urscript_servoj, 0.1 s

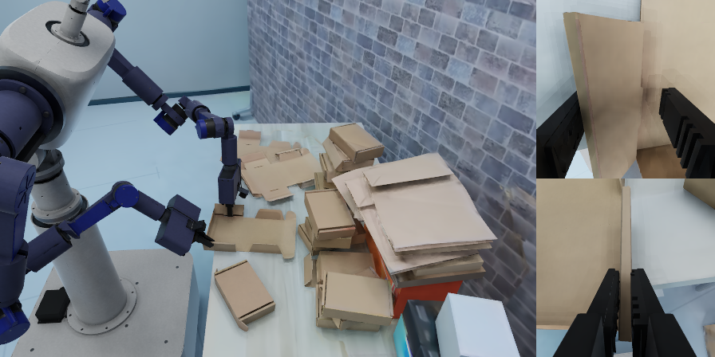R joints -80 91 46 -124 -46 69 49, 323 -133 40, 71 -2 -70, -15 -98 -13, 6. L joints 14 99 -26 -79 -40 95 -60, 384 19 25, -3 -18 -98, -16 -97 18, 38. Camera 441 -903 867, 5 79 -62, 100 -7 0
servoj([-1.4041, 1.5835, 0.8058, -2.1689, -0.8008, 1.2051, 0.8621]) # right
rq_move(237) # right
servoj([0.2428, 1.7254, -0.4522, -1.3727, -0.6946, 1.6573, -1.0484]) # left
rq_move(137) # left

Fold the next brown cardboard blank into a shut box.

rq_move(255) # right
servoj([0.2238, 1.7602, -0.4273, -1.3446, -0.6862, 1.6736, -1.0740]) # left
rq_move(203) # left
